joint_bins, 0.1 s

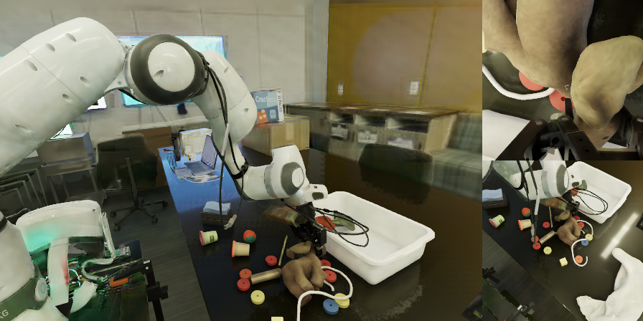R joints 10 56 -2 -92 -29 152 25, 691 71 42, 15 -24 -96, -13 96 -26, 45. Camera 261 -432 555, 36 88 -30, 92 -40 -7

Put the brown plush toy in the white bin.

125 121 130 120 126 131 121 14
